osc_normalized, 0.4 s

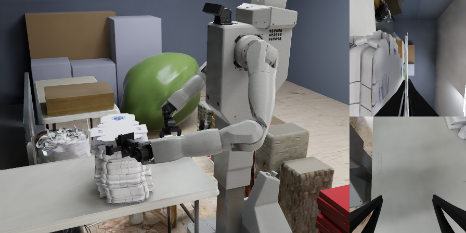R 268 -264 83, 10 70 -71, 99 -16 -2, 84. L 668 131 325, 31 -95 -4, -1 -5 100, 5. Camera 969 1695 1009, -32 -88 -34, -94 35 0

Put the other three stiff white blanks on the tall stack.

[0.000, 0.000, 0.000, 0.000, 0.000, 0.000, -0.86, 0.021, 0.025, -0.047, -0.010, 0.001, -0.002, 0.59]
